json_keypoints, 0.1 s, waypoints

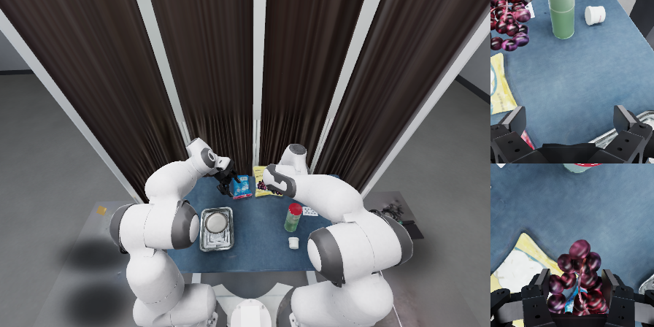R 526 -132 237, 11 15 -98, -70 71 3, 48. L 515 85 249, -21 -55 -81, -94 35 0, 85. Camera -105 2 1150, 66 3 -75, 1 -100 -3
{"right": {"points": [512.5, -149.7, 354.5, 549.9, -156.2, 235.8, 502.3, -108.0, 237.5]}, "left": {"points": [540.0, 150.9, 345.6, 466.0, 102.9, 248.8, 564.5, 66.6, 248.4]}}

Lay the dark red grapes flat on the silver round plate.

{"right": {"points": [460.9, -77.2, 334.9, 485.0, -72.5, 216.6, 465.5, -52.9, 216.6]}, "left": {"points": [539.8, 150.7, 345.7, 466.1, 102.5, 248.8, 564.9, 66.7, 248.3]}}
